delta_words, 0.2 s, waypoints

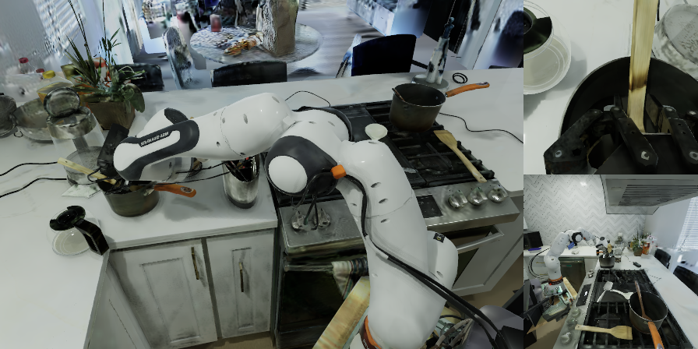R -440 682 753, -67 74 10, -2 -15 99, 36. Camera 769, 0 65 76, 100 0 0

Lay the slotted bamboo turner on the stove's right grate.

R right 15 up 36 away 1 tipaway 0 open 1
